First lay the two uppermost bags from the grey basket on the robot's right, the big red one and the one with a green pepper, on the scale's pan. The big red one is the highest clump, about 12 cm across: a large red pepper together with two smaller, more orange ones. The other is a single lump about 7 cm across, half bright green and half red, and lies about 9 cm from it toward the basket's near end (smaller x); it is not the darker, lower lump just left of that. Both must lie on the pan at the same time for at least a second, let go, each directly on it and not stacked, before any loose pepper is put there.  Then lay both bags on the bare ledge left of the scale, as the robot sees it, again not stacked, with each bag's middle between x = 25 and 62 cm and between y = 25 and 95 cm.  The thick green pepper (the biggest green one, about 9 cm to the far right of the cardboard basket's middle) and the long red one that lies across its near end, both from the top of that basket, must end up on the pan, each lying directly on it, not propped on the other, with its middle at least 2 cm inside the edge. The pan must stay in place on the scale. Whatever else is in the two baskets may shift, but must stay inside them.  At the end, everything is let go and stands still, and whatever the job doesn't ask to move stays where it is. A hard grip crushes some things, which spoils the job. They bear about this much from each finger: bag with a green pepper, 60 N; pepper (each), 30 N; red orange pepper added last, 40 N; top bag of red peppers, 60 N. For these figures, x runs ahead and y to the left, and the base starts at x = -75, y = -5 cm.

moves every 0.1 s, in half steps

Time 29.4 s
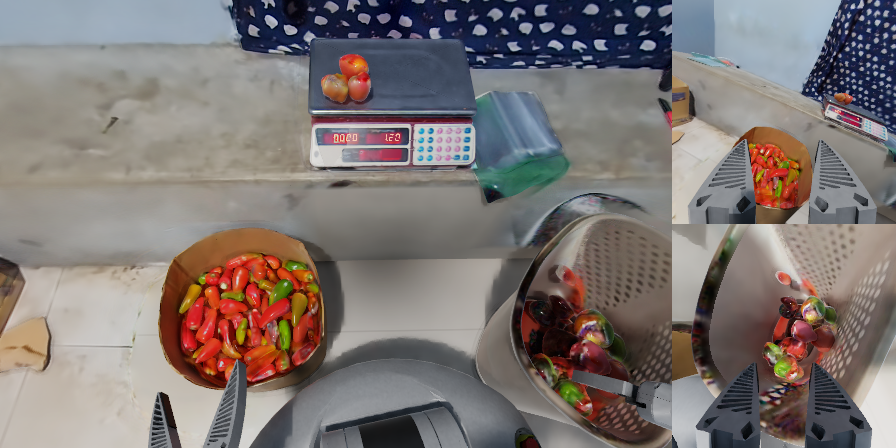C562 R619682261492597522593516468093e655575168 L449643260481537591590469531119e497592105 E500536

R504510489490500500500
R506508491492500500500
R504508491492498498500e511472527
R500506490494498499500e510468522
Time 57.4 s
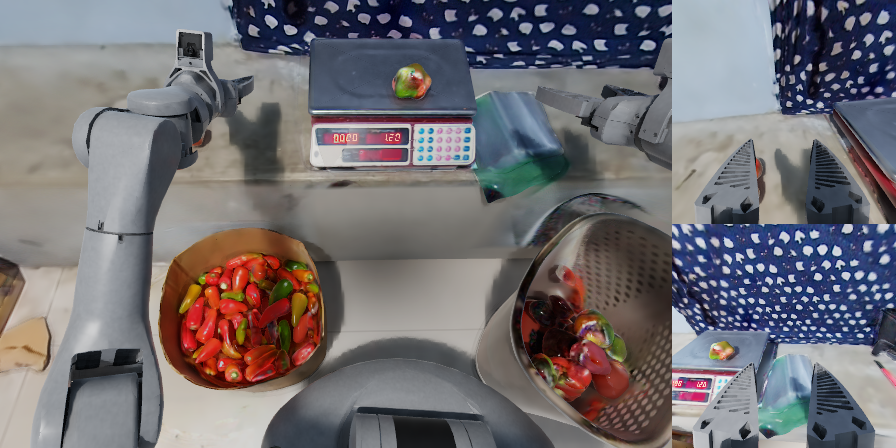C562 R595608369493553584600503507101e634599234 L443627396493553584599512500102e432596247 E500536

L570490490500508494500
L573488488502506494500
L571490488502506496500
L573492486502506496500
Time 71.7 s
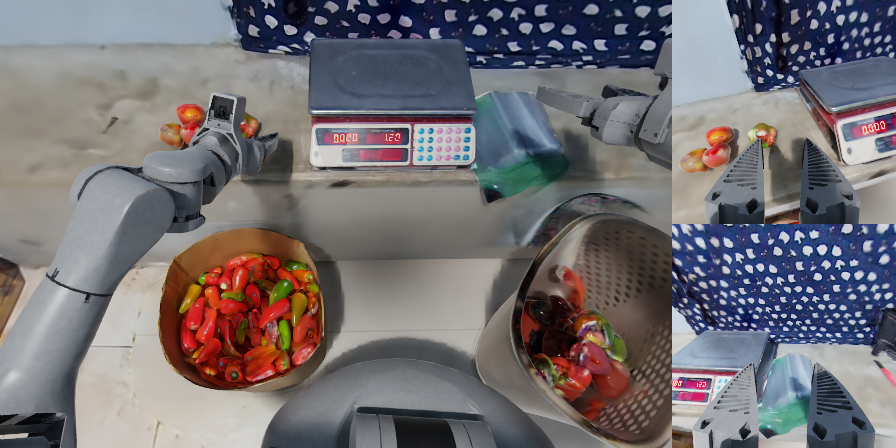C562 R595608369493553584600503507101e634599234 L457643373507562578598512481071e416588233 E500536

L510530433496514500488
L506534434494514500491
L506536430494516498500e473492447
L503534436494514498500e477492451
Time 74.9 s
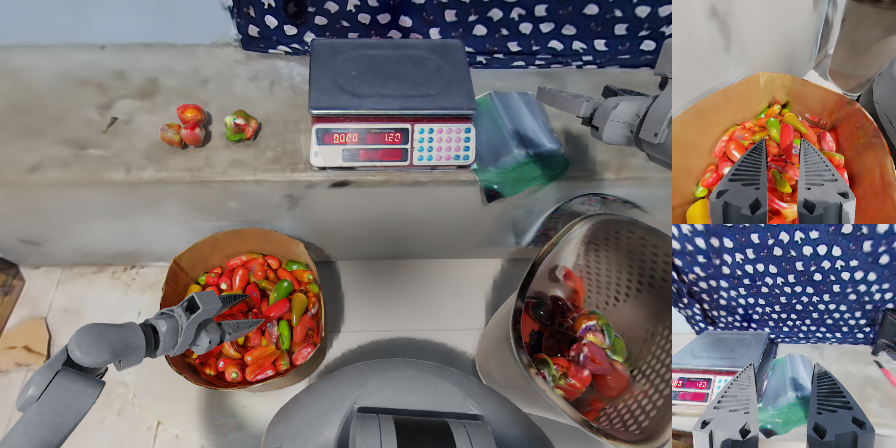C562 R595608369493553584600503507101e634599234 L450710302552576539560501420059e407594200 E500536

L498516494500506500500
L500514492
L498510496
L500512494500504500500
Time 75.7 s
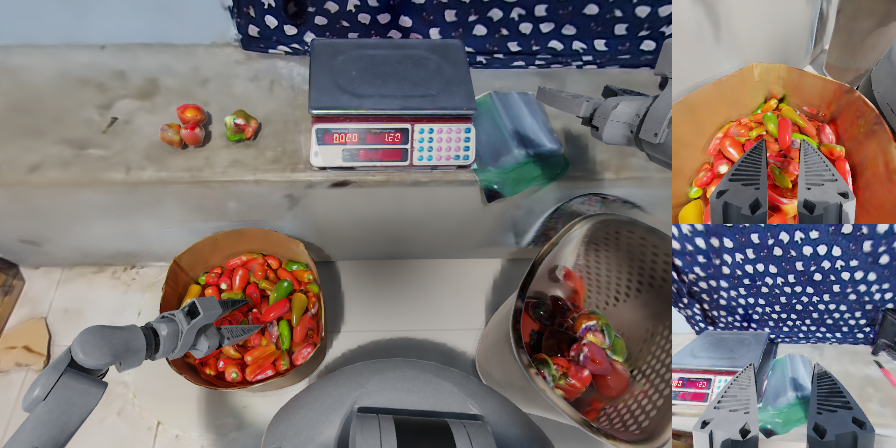C562 R595608369493553584600503507101e634599234 L449714300552577537557501418059e408596202 E500536

L502504498
L502502498
hold
L502500496
L502500496
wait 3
L514526507
L527552517
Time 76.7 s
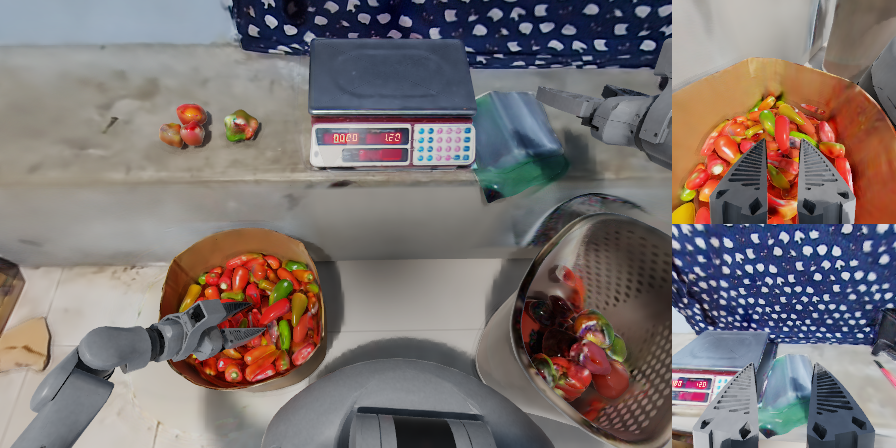C562 R595608369493553584600503507101e634599234 L450717299552577536556501417059e409598202 E500536

L523536525
L526528533
L530544528
L530538528
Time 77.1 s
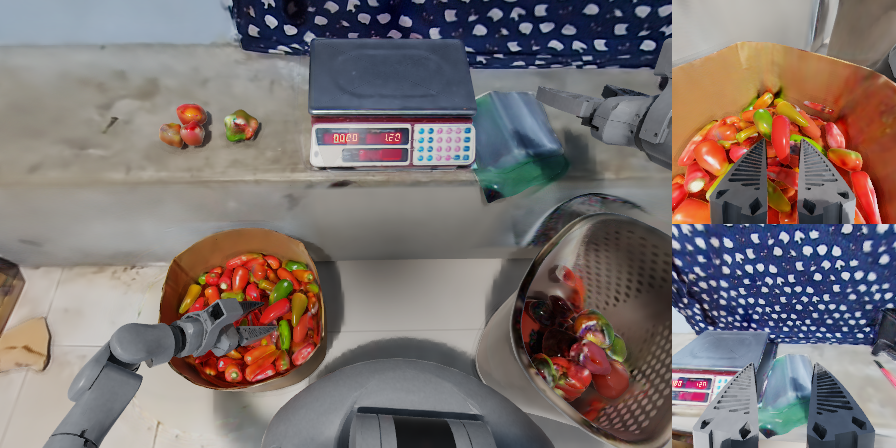C562 R595608369493553584600503507101e634599234 L456728302553577536556501417059e415606208 E500536

L526526529
L513514519500500498495
L504508508500500500495
L496504502500498502495
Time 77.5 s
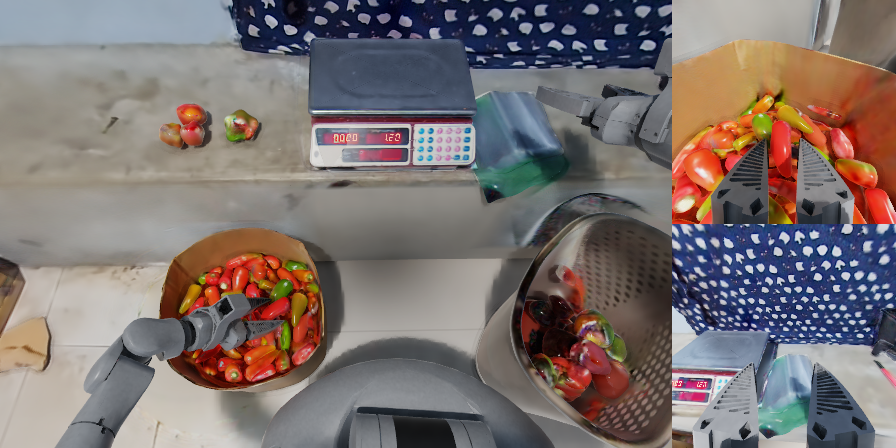C562 R595608369493553584600503507101e634599234 L459730305554576536555501417053e417608211 E500536

L496504502500498502495
L496504500500500500495
L496504498498500500495
L496504500498498500495
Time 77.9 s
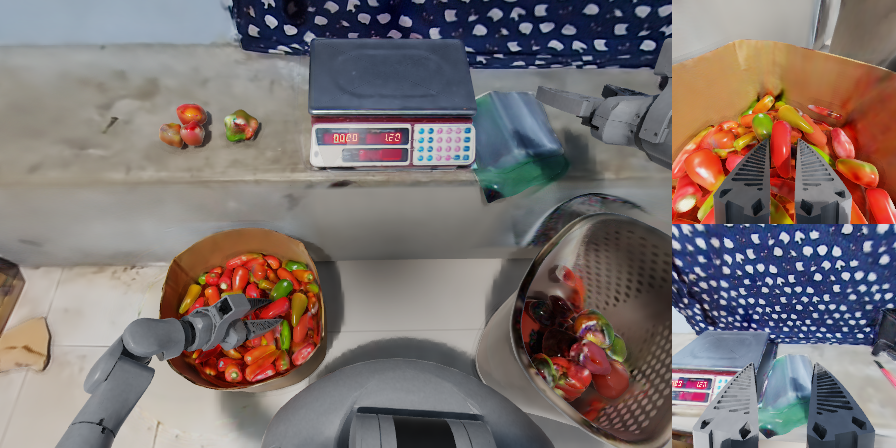C562 R595608369493553584600503507101e634599234 L459730305553576536555501417046e417608211 E500536

L498502500500498500495
L498502500500500500495
L498502498500500500495
L498502498500500500495
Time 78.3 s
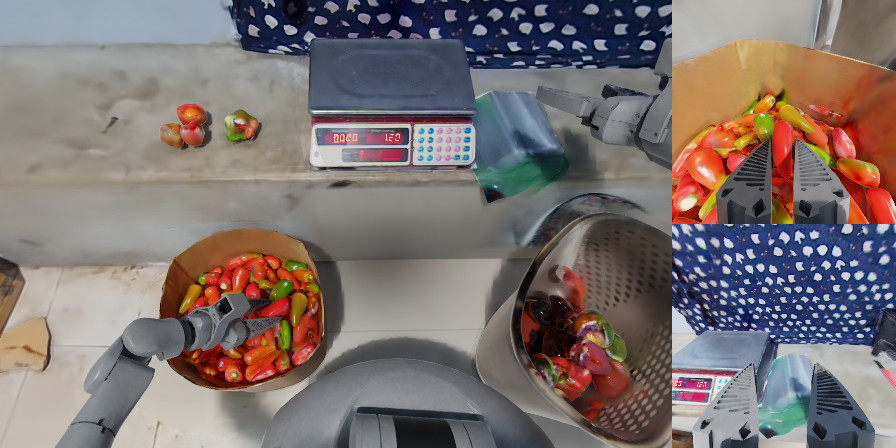C562 R595608369493553584600503507101e634599234 L458730306553576537556501417038e417608211 E500536

L500502498500500500495
L500502498500500500495
L500502498498500500495
L500502498498500500495
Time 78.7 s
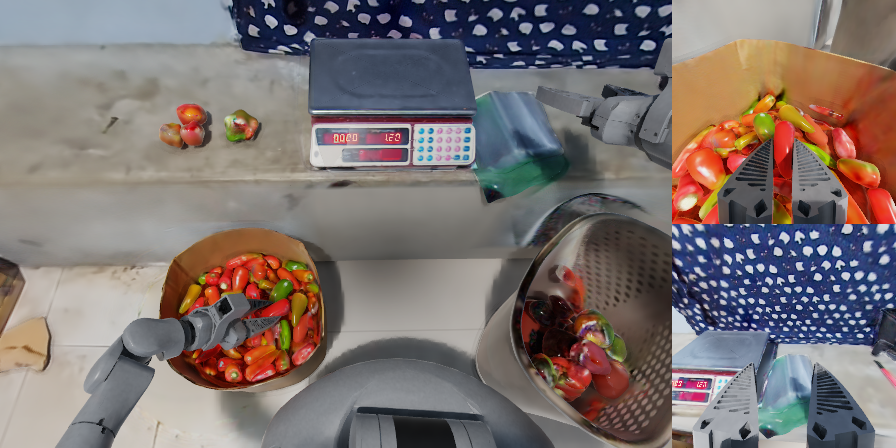C562 R595608369493553584600503507101e634599234 L458730306553576537556501417033e417608211 E500536

L500502498500500500495
L500502498500500500495
L500498498500500500507
L500496498
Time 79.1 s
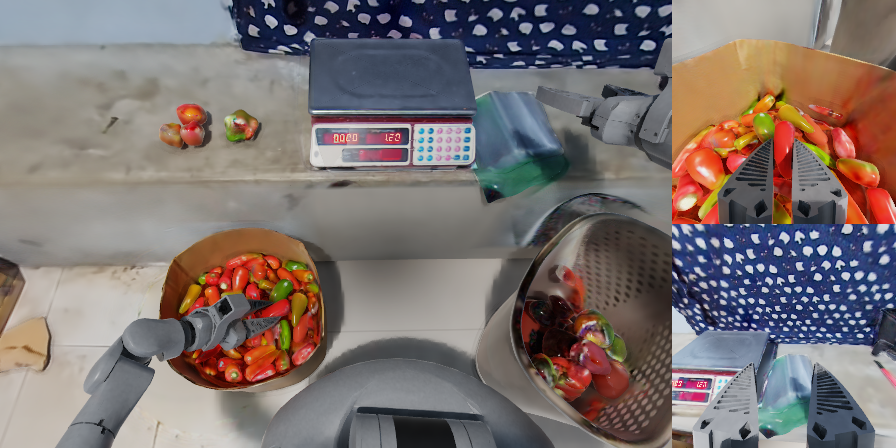C562 R595608369493553584600503507101e634599234 L458730305553576536556501417032e417608211 E500536

L500490500
L498484502
L496466502
L496450502
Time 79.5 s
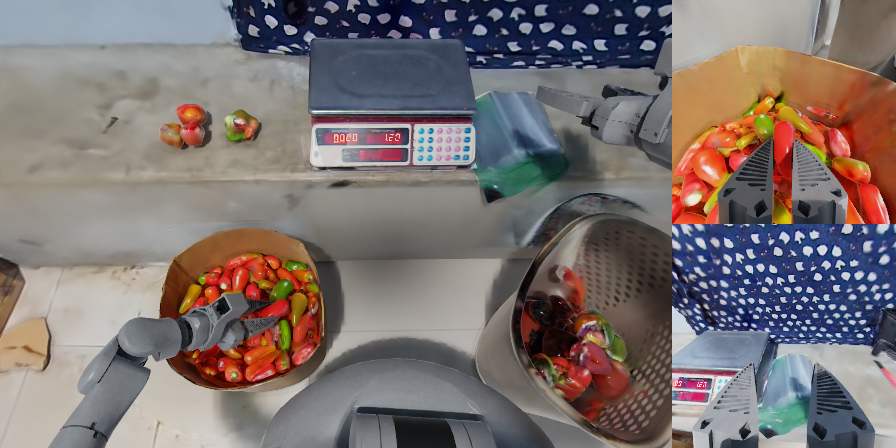C562 R595608369493553584600503507101e634599234 L458727305553577536555501417032e416607209 E500536

L494446498
L494448496
L498470498
L500490500
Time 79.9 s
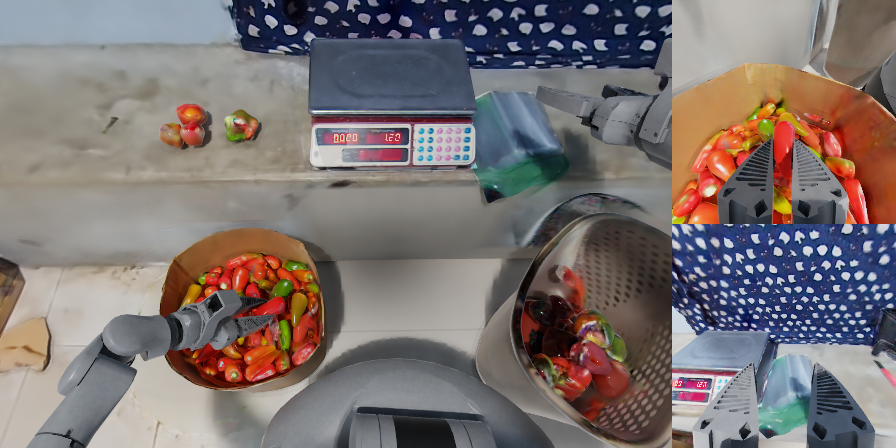C562 R595608369493553584600503507101e634599234 L457719304553577536555501417032e412601206 E500536

L502494504
L502494506
L504492506
L504492506
L502494504
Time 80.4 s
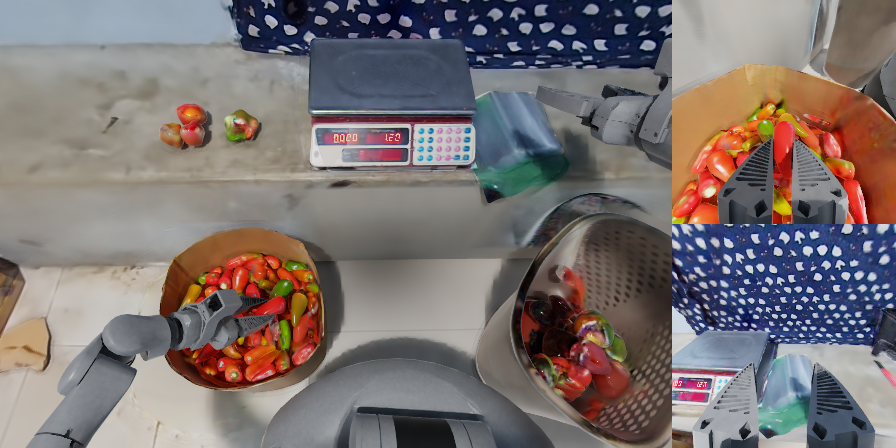C562 R595608369493553584600503507101e634599234 L457718304553577536556501417032e411601205 E500536

hold
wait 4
L513464513500494498500
L528428529502488496500
L535416526502488496500
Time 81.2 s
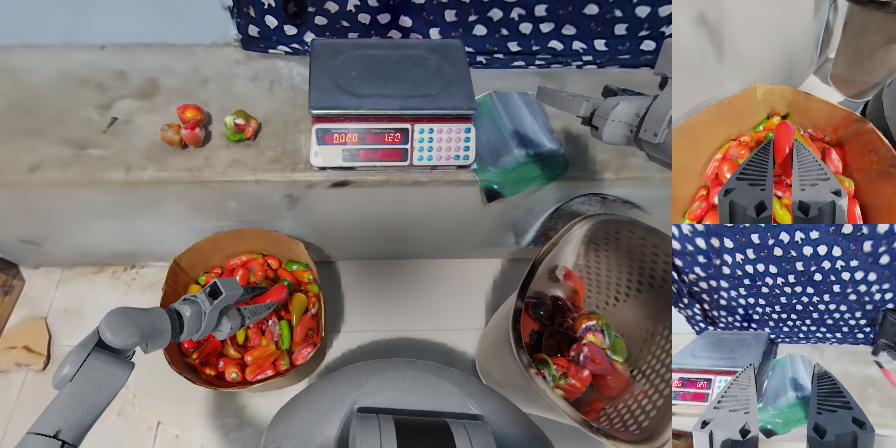C562 R595608369493553584600503507101e634599234 L460707310552575541561501421032e409598203 E500536

L535420518500490496500
L533420520500490496500
L533420522502488496500
L535420524502488496500
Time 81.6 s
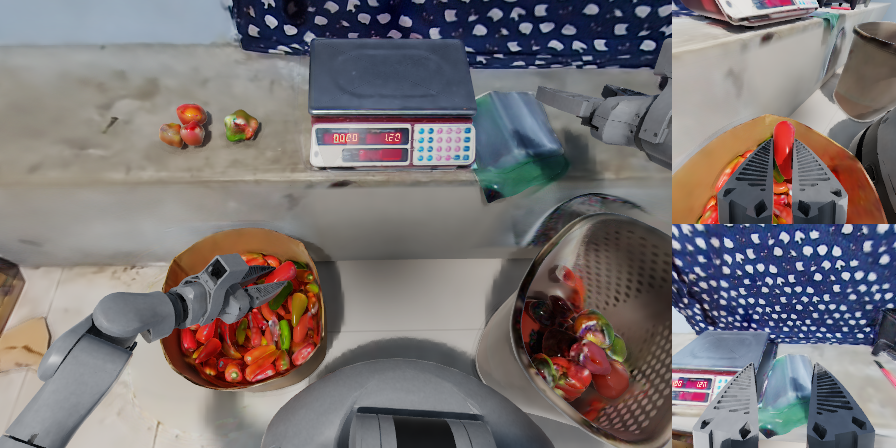C562 R595608369493553584600503507101e634599234 L467689316551572547568500427032e407593200 E500536

L537422524500488496500
L536418532502490496500
L538416540504490496500e507516510
L539416546504490496500e511524519
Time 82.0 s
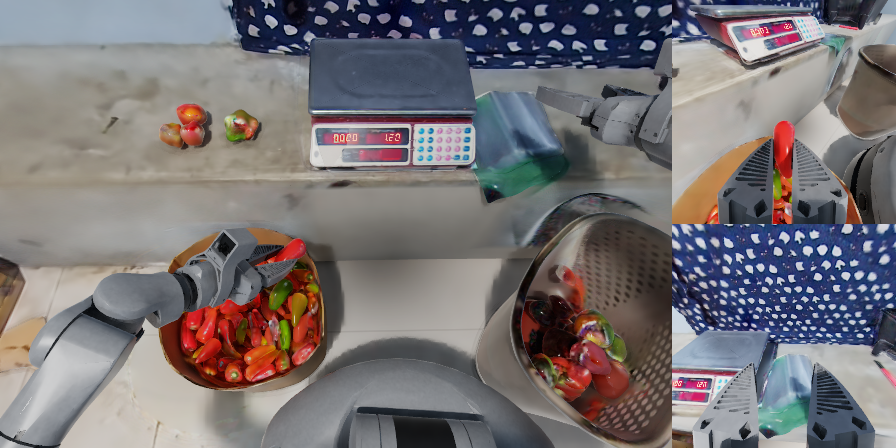C562 R595608369493553584600503507101e634599234 L473673322549571552574498433032e407593201 E500536

L543414548504490494500
L541410556506492494500
L543412558506494494500
L543416560506494494500
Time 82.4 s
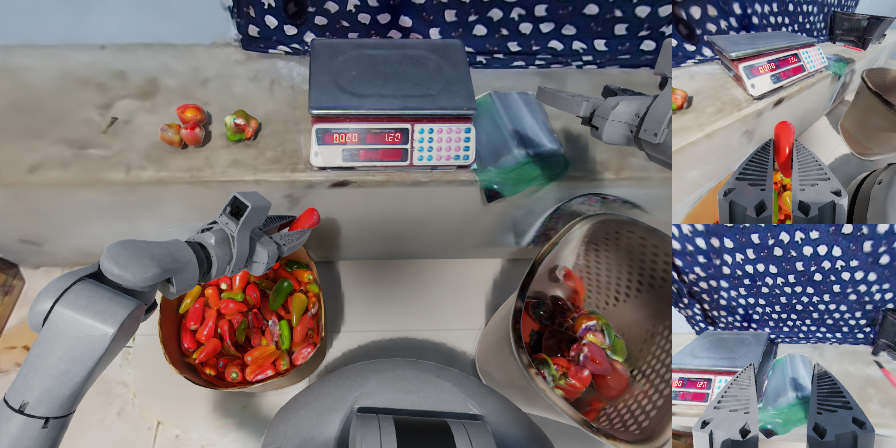C562 R595608369493553584600503507101e634599234 L481657332548568556578497437032e410597209 E500536

L543414564506494494500
L546416568506496496500
L544418572506496496500
L542420576508498494500
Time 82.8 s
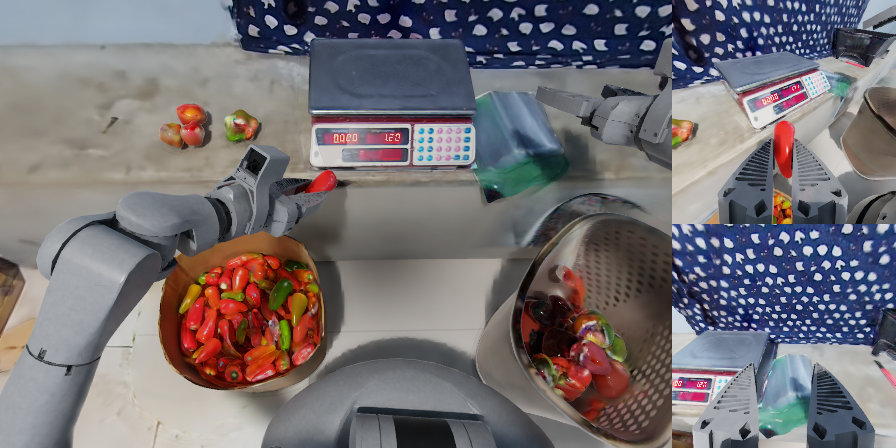C562 R595608369493553584600503507101e634599234 L490643344548565559579496439032e415597223 E500536

L546424576508498494500e522472571
L542428578506498496500e522464573
L537422584508498496500
L541426586508496496500
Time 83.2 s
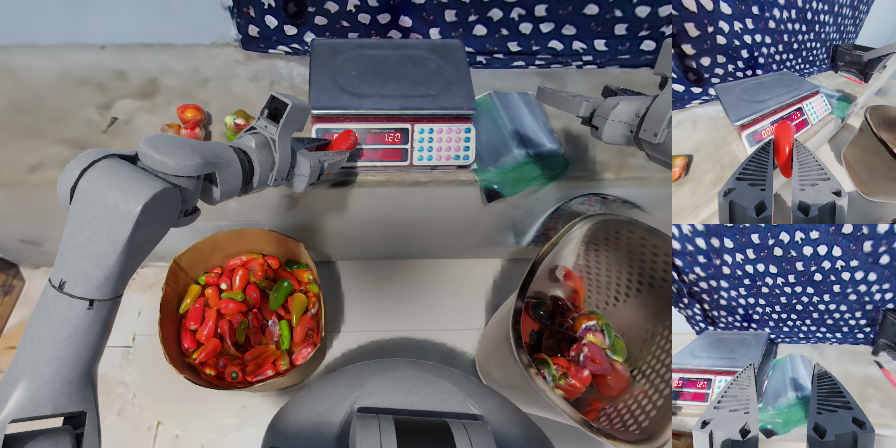C562 R595608369493553584600503507101e634599234 L499631358550561561580495440032e420592237 E500536

L543434584506496498500
L540444576504496500500e538456568
L534450570504494500500e535452560
L529452563504494500500
